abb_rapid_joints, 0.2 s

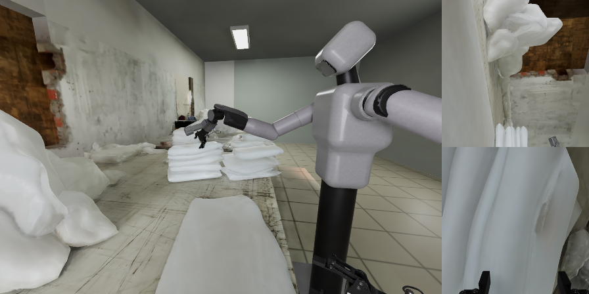R joints 61 4 -22 -48 -92 52 72, 696 -283 227, 54 -49 -68, 51 -46 73, 70. L joints 57 39 -33 -75 -100 48 -67, 219 482 110, 91 -42 0, 0 0 100, 70. Camera 350 794 426, 18 -96 -20, -98 -18 0
T_ROB_R: MoveAbsJ [61.4,3.7,-22.0,-48.4,-91.7,52.3,71.7], vmax, fine, tool0;
T_ROB_R: g_MoveTo 69.6;
T_ROB_L: MoveAbsJ [56.7,39.2,-32.6,-75.4,-100.4,48.0,-66.5], vmax, fine, tool0;
T_ROB_L: g_MoveTo 70.4;

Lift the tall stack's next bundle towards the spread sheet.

T_ROB_R: MoveAbsJ [62.4,3.9,-21.5,-47.3,-91.0,51.6,72.4], vmax, fine, tool0;
T_ROB_R: g_MoveTo 70.0;
